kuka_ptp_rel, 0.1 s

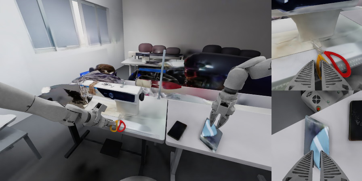R joints 45 -51 -150 -57 6 50 52, 378 -466 75, 0 0 -100, 68 73 0, 22. L joints -40 57 154 -106 -95 -4 7, 466 188 20, 59 -39 -70, -55 -84 0, 20. Base. Camera -124 24 581, 89 0 -46, 0 -100 0

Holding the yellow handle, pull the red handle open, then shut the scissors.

R: GRIP(20.9)
L: GRIP(21.5)
